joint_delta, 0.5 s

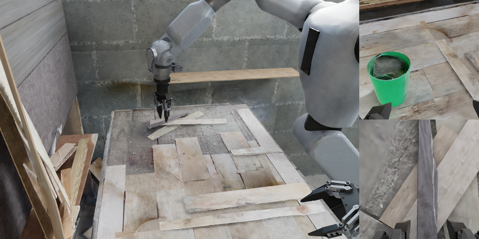R joints 50 79 -137 67 -56 40 22, 581 -234 29, -1 1 -100, -58 82 1, 42. L joints 138 -58 -94 -125 -51 21 34, 276 450 155, 79 -21 -58, -24 -97 3, 90. Camera 581 867 639, -6 -87 -49, -100 6 1

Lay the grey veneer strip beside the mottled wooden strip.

R484502500491502495495498
